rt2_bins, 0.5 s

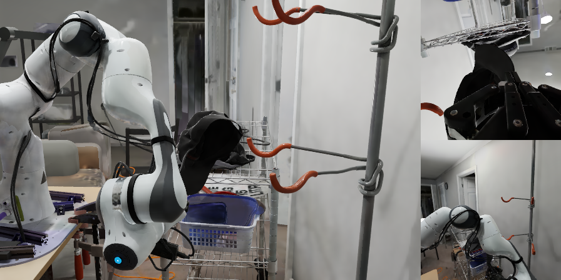R 440 -55 26, 18 98 4, -97 17 20, 4. Camera 575 -1095 417, -3 97 -23, 100 4 0

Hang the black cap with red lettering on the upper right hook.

0 162 112 126 118 118 136 254
